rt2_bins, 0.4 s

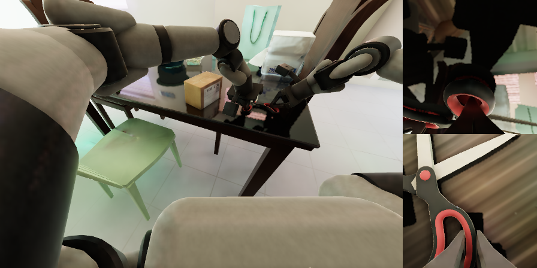R 496 -226 14, 48 35 -81, 58 -81 -1, 10. L 484 -118 14, 21 -40 -89, 67 72 -16, 0. Base. Camera 64 60 292, 70 0 -72, 0 -100 0

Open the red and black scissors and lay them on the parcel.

0 128 128 128 128 128 128 255 147 143 129 150 95 104 255 128 128 128
